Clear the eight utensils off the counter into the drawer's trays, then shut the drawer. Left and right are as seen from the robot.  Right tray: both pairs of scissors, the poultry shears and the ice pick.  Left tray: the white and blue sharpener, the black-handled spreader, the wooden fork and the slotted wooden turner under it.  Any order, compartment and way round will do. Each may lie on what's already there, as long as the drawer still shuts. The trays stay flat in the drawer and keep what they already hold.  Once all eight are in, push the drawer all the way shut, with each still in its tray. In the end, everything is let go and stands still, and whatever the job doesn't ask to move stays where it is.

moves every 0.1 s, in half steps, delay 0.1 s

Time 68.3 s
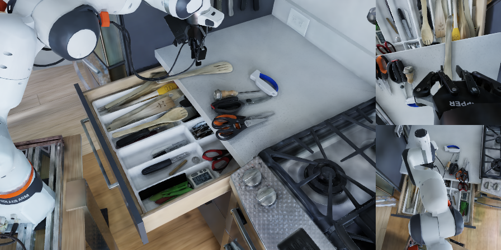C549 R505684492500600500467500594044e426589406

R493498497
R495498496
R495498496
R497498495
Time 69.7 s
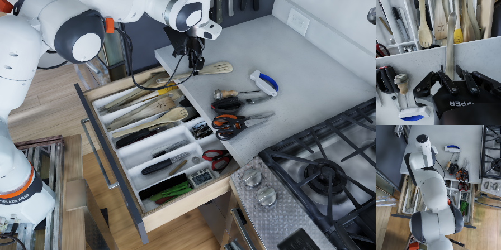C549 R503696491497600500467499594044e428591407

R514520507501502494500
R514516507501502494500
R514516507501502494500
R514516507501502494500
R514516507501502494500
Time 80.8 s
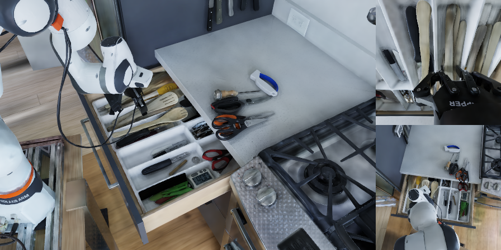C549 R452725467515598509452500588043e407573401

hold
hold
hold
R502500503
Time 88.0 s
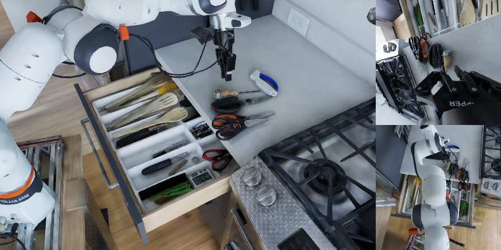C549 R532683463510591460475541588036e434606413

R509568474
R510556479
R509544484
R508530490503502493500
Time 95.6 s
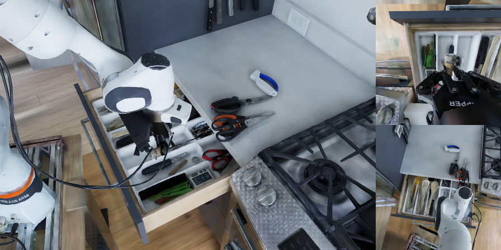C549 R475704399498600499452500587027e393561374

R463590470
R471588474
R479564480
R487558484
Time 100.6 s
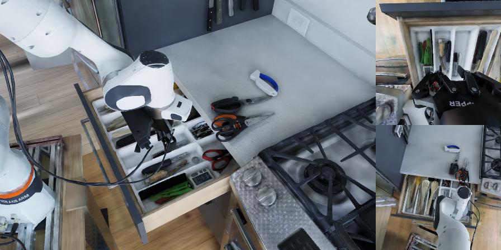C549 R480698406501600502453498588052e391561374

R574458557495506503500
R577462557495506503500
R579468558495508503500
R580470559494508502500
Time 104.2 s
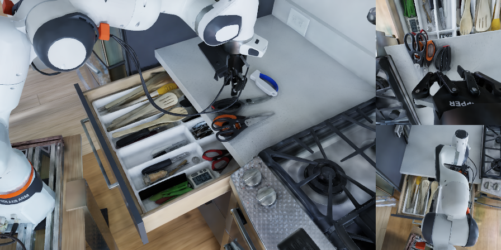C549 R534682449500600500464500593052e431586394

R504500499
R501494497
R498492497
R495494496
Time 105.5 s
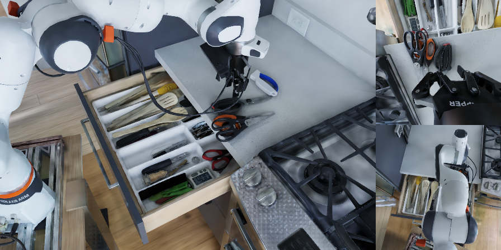C549 R534684448499600499464501593052e432588394

R501576497
R506568506
R511560509504502495500
R514546510504502495500
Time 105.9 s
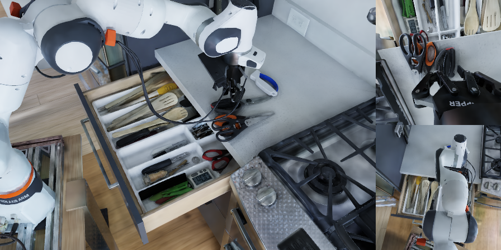C549 R533693447498600498465501594052e433589395

R514536510504502495500
R514526510
R514518510
R514516510
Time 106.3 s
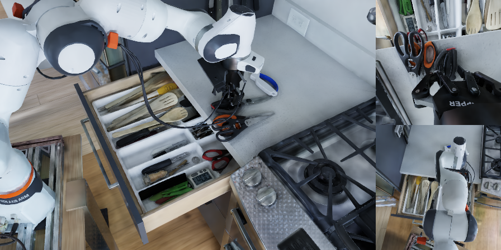C549 R533696447498600499465501594052e433589395

R513514508
R513514508503502498460
R510514508503502498460
R509512506502502499460
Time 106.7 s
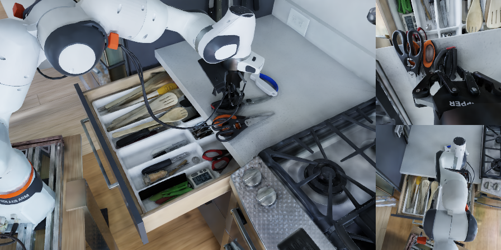C549 R534697448500600499465500594040e434590395

R506506506502502499461
R505506504502500499461
R505506504500500500461
R502506503
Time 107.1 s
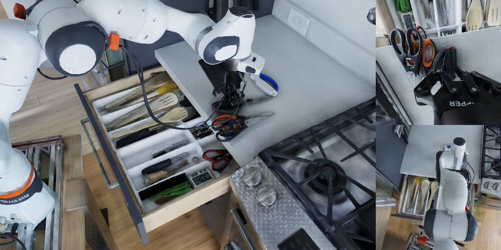C549 R534697448500600500466500594039e434590395

R502506503
R502506503
R502506503
R494502499
R485498496
R478476493
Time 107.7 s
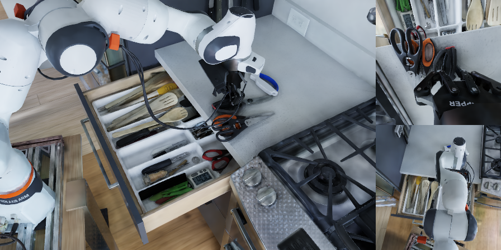C549 R534697448500600500466500594039e433589395

R472454490
R456420481
R438386472
R440390471
R442406471
R450432476
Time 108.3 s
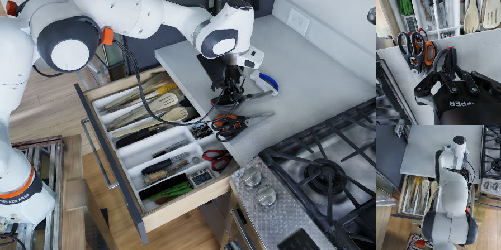C549 R532688447502600500465501594039e431586394

R455456479
R462466482
R468468485
R479468490
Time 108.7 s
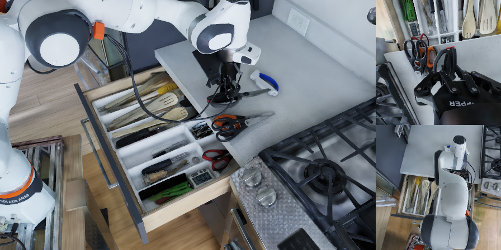C549 R528686445500600499465501594039e427582392

R488472493
R496482498
R500494500
R504504502
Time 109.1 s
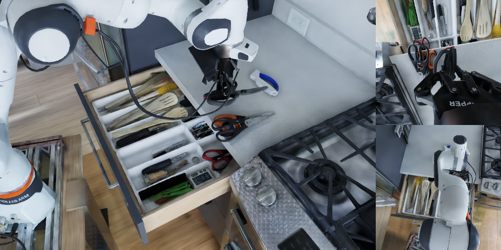C549 R526681444500600499466501594039e425579391

R505508504
R508508504
R509506506
R511504505
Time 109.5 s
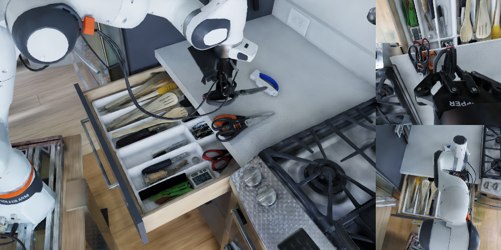C549 R526682444499600499466500594039e425579391

R511504505
R511504505
R511504505
R511502505
R511500505
R508498504
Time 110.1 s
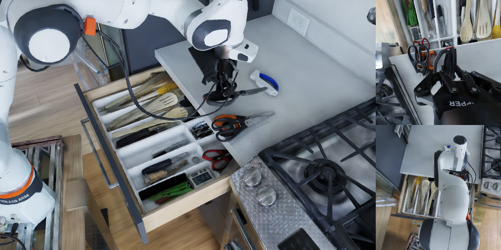C549 R526683444499600499466500594039e425580391

R504498502
hold
hold
hold
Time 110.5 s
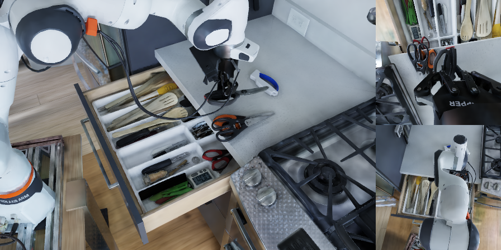C549 R527682445500600500466500594039e425580391

hold
R474500491501498502490
R449500481
R423500472499494503490
R401496460499492503490
R388490455499492503490
R382486449498492501490
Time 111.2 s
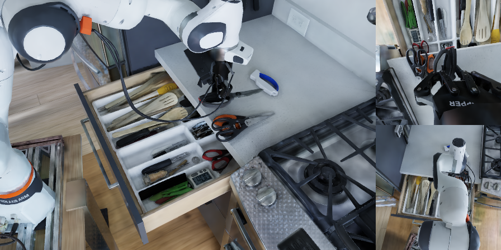C549 R519684443498600499464500593039e421576389

R380484446498492501490
R378486447498492501490
R380488446500492500490
R380490446500492500490
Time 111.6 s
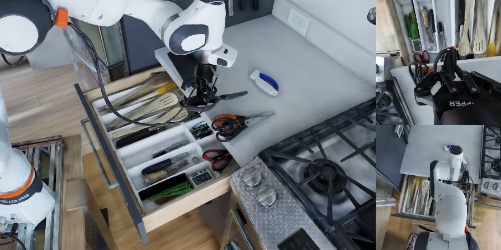C549 R506683438497600498461500592039e412570386

R381490445500492500490
R381490445501492502490
R382490446501492502490
R385490447500492500490
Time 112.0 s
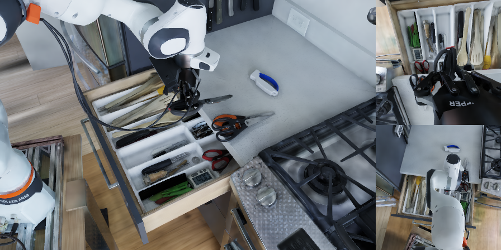C549 R492683433495600498458500591039e402565382

R386490448500492500490
R386490448500492500490
R387498450500492500490
R389508449502492499490
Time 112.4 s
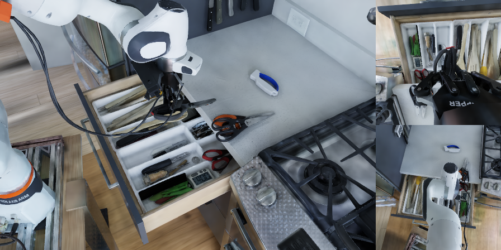C549 R479683428493600497455500589039e392561378

R397526453501494497490
R405542455501494497490
R418558461
R432570466
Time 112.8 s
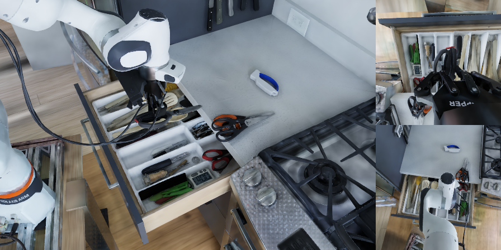C549 R467689423493600496453500588039e385560375

R445578472
R453582476
R461588481
R466592484
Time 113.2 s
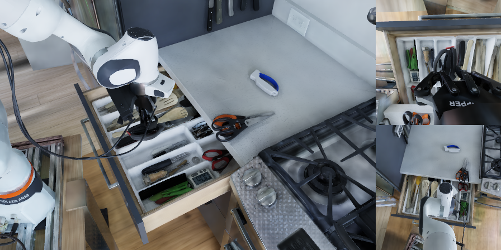C549 R461700420494600496453500588039e387560376

R471594488
R476590489
R482566491
R487558492
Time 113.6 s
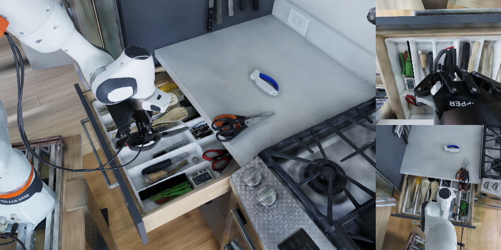C549 R459713419494600497453499588039e394562379

R490550492
R492546491
R492534491
R493530490
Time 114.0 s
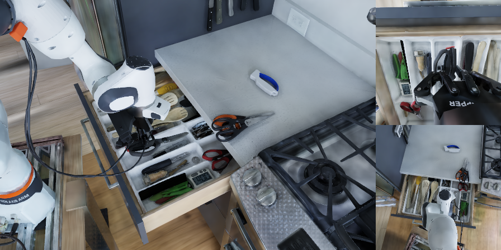C549 R458720419493600498452499588039e400564382

R495524489
R496522491
R496522491
R498522489
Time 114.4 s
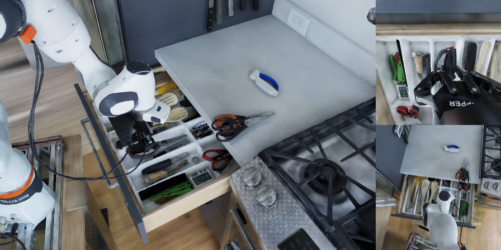C549 R458723419493600498452499588039e404565383

R498522489
R498522489
R499516488
R501510490
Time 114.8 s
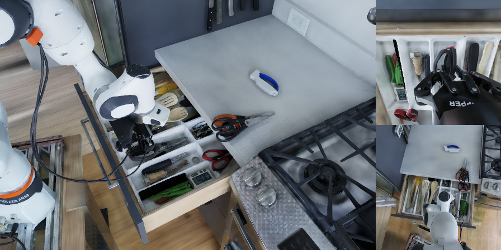C549 R457726419493600498452499588039e406567384

R501504490
R502500492
R501500490
R499500491
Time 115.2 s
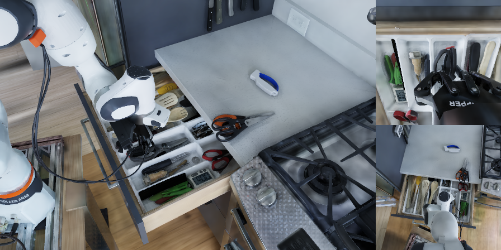C549 R458726419493600498452499588039e407567385

R499500491
R497500495
R495500496
R493500497
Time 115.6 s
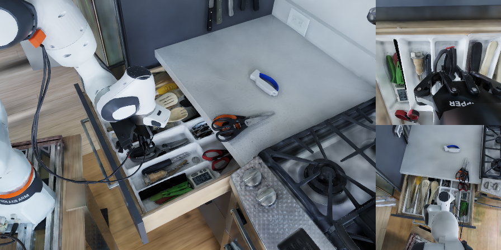C549 R458726418494600497452500588039e407567385

R493500497
R496500498
R496500498
hold
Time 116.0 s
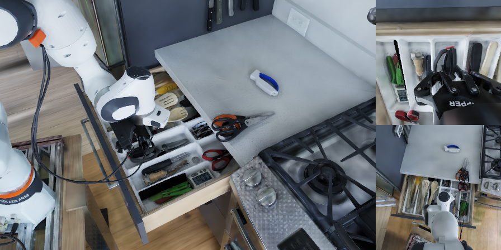C549 R457727418494600496452500588039e407567385

hold
hold
hold
hold
R500496500500500500514
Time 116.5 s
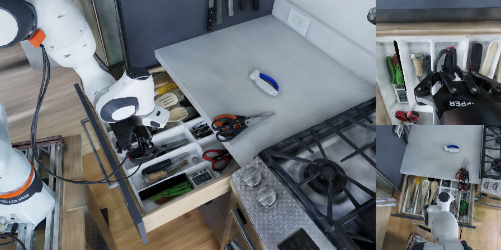C549 R457727418494600497452500588039e407567385

R500496500500500500507
R500496500500500500507
hold
hold
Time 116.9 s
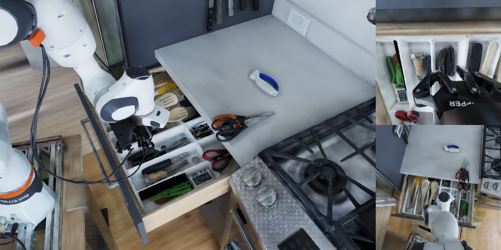C549 R458726418494600497452500588046e407567385

hold
hold
hold
hold
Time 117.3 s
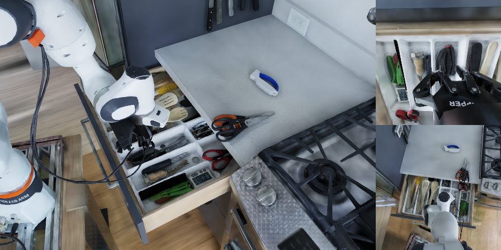C549 R457726418494600497452500588046e406566384

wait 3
R500478500
R501456502
R514416500501500502494
R526382499503502501494
R547384498
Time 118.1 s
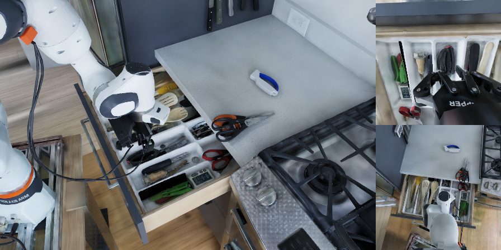C549 R459719418494600496453501588040e401564382

R564398496
R578422491506502501500
R585442491507502503500
R591452492507502503500
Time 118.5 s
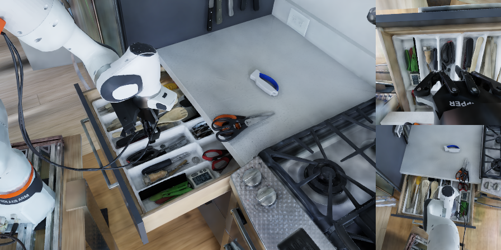C549 R468704416496600497455501589040e392561377

R594456493505502504500
R594458497506502506500
R597460498506500506500
R598464499506500506500
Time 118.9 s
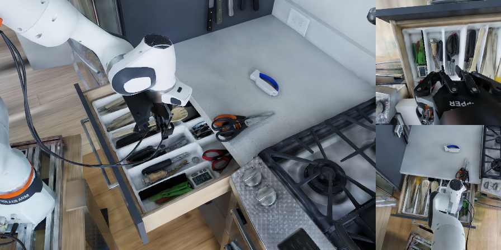C549 R479695414497600499457500590040e393561376

R601468500506500506500
R602470502506500506500
R604472501506500506500
R606474504509500506500
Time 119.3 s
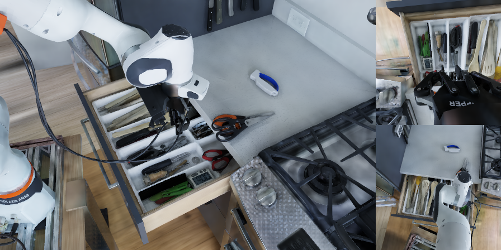C549 R491687412497600500458499591040e396562376

R609478504509500506500
R613484507509502506500
R615488510509504506500
R613498514511504505500
